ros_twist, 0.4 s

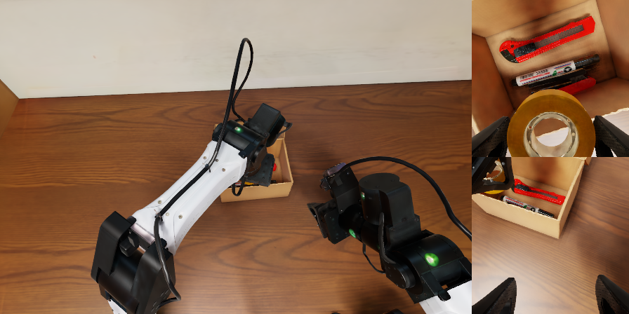R 261 -147 203, 62 31 -72, 44 -90 0, 54. L 369 0 145, 29 -7 -96, -30 -95 -2, 56. Camera 43 31 792, 50 0 -87, -4 -100 -2

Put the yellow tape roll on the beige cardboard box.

right_twist: {linear: {x: 0.000, y: 0.000, z: 0.000}, angular: {x: 0.00, y: 0.00, z: 0.00}}
right_gripper: {position: 0.054}
left_twist: {linear: {x: 0.066, y: -0.019, z: -0.081}, angular: {x: 0.01, y: 0.02, z: 0.06}}
left_gripper: {position: 0.030}
